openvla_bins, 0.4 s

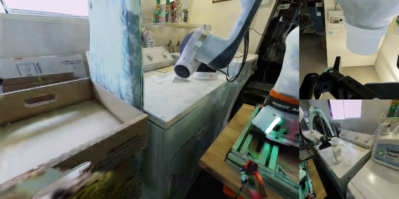R 320 -326 667, 55 -63 54, -78 -17 60, 88. Camera 247, -1 -89 -46

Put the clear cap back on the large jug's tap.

132 104 142 81 163 123 255
